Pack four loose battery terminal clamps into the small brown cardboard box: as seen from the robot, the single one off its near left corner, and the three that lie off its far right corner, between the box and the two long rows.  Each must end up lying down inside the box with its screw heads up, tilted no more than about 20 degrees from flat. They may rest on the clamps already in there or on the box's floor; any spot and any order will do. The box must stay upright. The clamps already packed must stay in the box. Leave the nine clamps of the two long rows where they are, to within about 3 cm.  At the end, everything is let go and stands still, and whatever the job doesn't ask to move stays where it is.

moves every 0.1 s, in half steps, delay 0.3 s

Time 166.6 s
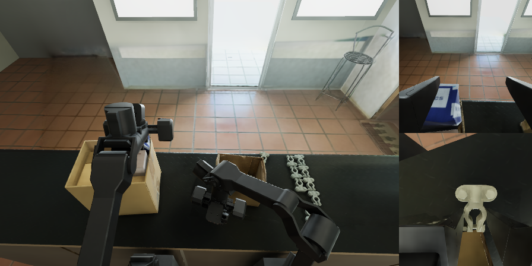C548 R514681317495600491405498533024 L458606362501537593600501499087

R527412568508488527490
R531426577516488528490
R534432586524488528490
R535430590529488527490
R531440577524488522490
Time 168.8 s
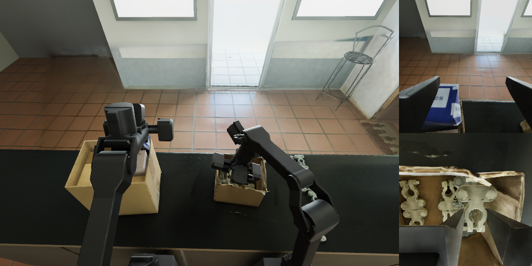C548 R527672346474596497405474516024 L458606362501537593600501499087

hold
R499510498497502503490
R497524497492502506490
R497530497490502508490
R497530497492502508490
R499520496494502507490
R499520496
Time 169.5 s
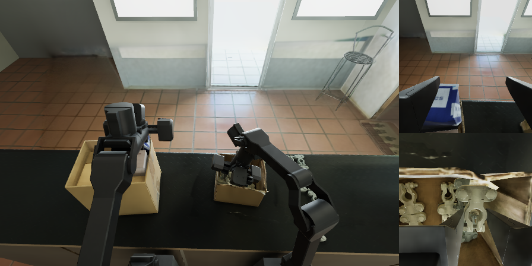C548 R526674345471596495405472517024 L458606362501537593600501499087

R497524495
R497530495500498500490
R497520497
R500514500
R502514500
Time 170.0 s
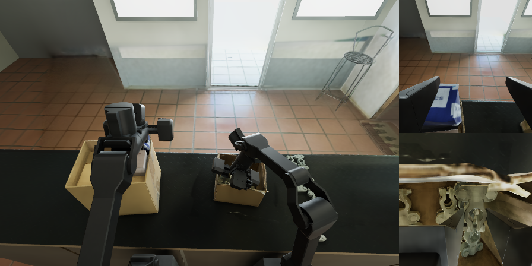C548 R526680344467594492407469519024 L458606362501537593600501499087

R502510500500500500514
R500504500500500500512
R500502500500500498507
hold
hold
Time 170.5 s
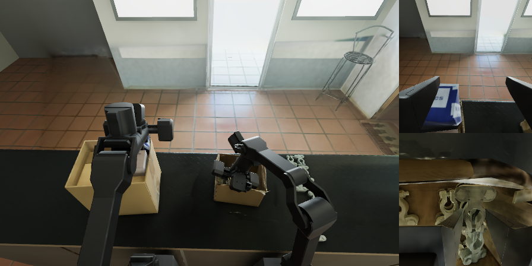C548 R526683344467594492407469519039 L458606362501537593600501499087

hold
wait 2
R500480500
R500460500
R512424509
R525398518504500501500
